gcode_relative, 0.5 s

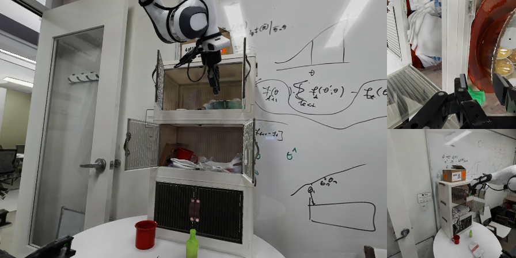R 743 -174 652, 63 0 -78, 77 12 63, 37. Camera 3 -410 423, 91 41 8, 41 -91 4

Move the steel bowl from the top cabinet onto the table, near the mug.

G91 G1 X51.1 Y2.9 Z-19.4 A0.0 B0.0 C0.0 S37.2
